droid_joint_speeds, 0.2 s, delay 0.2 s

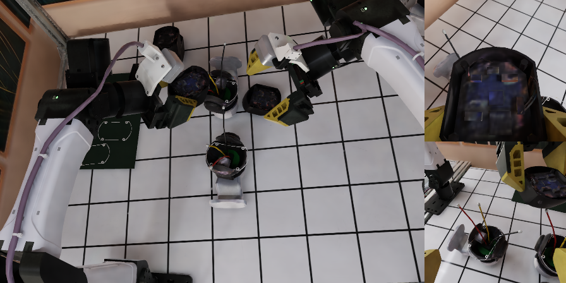R joints 30 124 125 -72 -65 -70, 330 49 256, -32 86 -40, 94 35 0, 90. L joints 1 82 73 -47 39 40, 349 200 234, 44 -63 -64, -81 -59 2, 61. Camera -10 -20 877, 36 22 -91, 8 -98 -20

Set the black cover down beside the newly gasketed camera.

[0.00, 0.00, 0.00, 0.00, 0.00, 0.00, 0.03, -0.10, -0.01, 0.02, -0.11, 0.06, 0.13, 0.56]
